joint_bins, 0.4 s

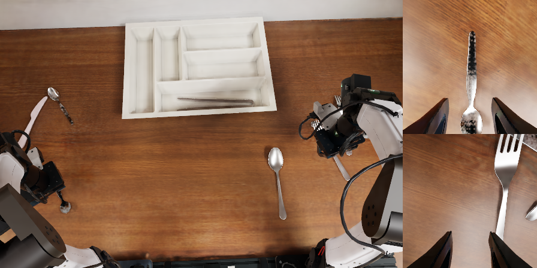R joints -12 100 66 -59 0 -31, 288 -307 70, -6 1 -100, 32 -95 -3, 36. L joints 37 93 53 -47 0 6, 213 412 36, 0 1 -100, 52 -85 -1, 42. Camera 18 28 898, 37 -1 -93, -3 -100 0

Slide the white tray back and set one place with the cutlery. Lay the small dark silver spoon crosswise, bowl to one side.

122 131 131 130 128 117 101 128 132 122 138 128 128 111
